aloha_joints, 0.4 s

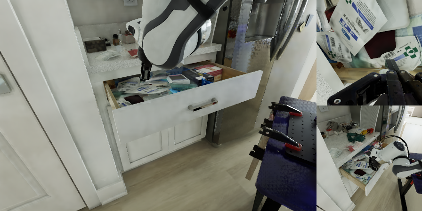R joints 82 49 -60 -119 43 165 -41, 648 194 -20, 52 -21 -83, -50 71 -49, 0. Camera 236 605 194, 55 -66 -51, -79 -61 -6
[1.433, 0.858, -1.045, -2.086, 0.751, 2.871, -0.721, 0.00]

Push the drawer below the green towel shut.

[1.621, 0.717, -1.140, -2.285, 0.794, 2.839, -0.542, 0.00]
